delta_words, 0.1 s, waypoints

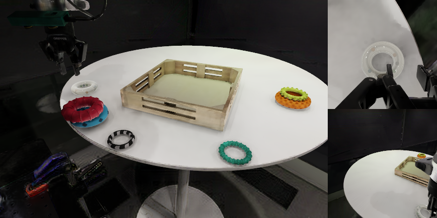R -301 218 592, -3 100 -3, -99 -2 12, 40. Camera 288, -1 52 85, 100 2 0

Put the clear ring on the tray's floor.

R down 2 away 9 tipaway 1 tipright 1 close 1
